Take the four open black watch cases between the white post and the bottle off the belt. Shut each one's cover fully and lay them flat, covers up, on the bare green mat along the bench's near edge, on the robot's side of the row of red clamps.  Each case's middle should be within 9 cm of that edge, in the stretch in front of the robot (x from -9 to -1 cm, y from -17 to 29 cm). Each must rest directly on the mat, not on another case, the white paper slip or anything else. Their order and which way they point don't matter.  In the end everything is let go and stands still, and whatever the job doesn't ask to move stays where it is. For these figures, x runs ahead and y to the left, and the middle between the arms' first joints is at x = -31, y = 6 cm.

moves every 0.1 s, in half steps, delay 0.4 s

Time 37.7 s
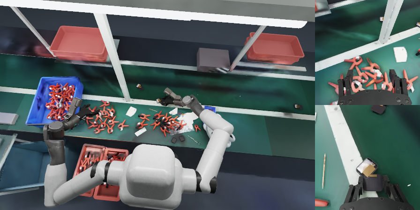C566 R516779383432564535546500589039e592694300 L403729346539558572588499453073e383713222

R504472500
R499446490
R495428480
R493448488
R494480496
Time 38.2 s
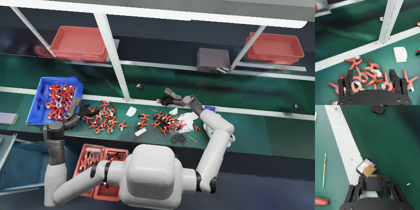C566 R516778383432564535546500589039e593692299 L403729346539558572588499453073e383713222

hold
hold
hold
hold
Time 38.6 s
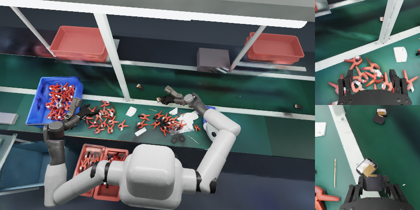C566 R516768381432564535546499589039e597686297 L403729346539558572588499453073e383713222

R495486476496502494490
R487472453491502487490
R470450430491498483490
R463442416491498481490
R465448422493498482490
R468458432495498486490
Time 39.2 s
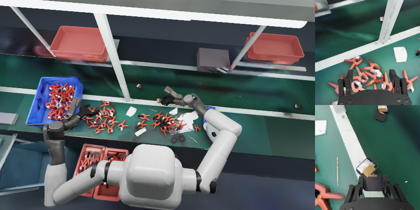C566 R516767377435567535547500588039e598684296 L403729346539558572588499453073e383713222

R472464438495498488490e506480492
R481474459496496492490e504492496
R481480459498496494490
R481484445497498490490
